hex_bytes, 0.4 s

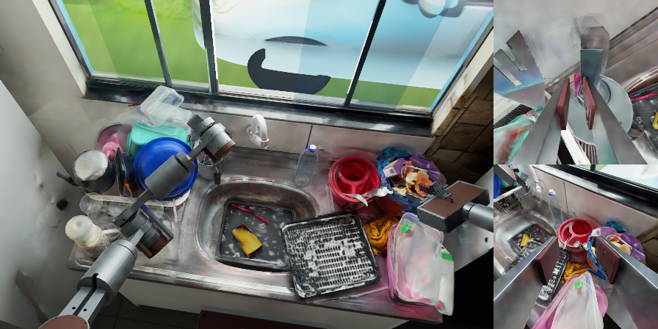R 472 978 485, -41 65 64, 85 1 53, 41. L -115 1152 772, 0 89 45, 75 29 -59, 14. Camera 1299, 0 86 51, 100 0 0

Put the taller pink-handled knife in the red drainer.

8008008008008008008067FF7F98D67FA7FF7F9E32
